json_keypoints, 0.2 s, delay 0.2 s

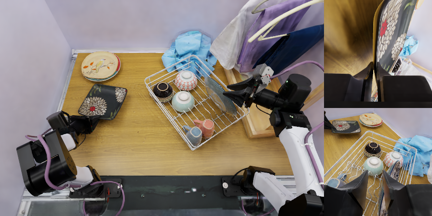R 290 -201 277, 55 83 -10, 83 -54 13, 26. L 302 337 46, 81 -20 -56, 56 -5 83, 7. Camera -111 42 853, 49 -1 -87, -1 -100 0
{"right": {"points": [223.6, -300.5, 288.2, 270.2, -188.5, 273.7, 308.9, -213.3, 279.7]}, "left": {"points": [205.2, 360.6, 113.5, 309.4, 336.3, 57.4, 294.5, 337.8, 35.4]}}

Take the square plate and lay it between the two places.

{"right": {"points": [223.4, -317.6, 272.2, 277.9, -209.9, 253.1, 313.6, -238.8, 248.1]}, "left": {"points": [215.1, 368.2, 108.1, 323.1, 351.9, 57.5, 313.3, 353.1, 40.1]}}
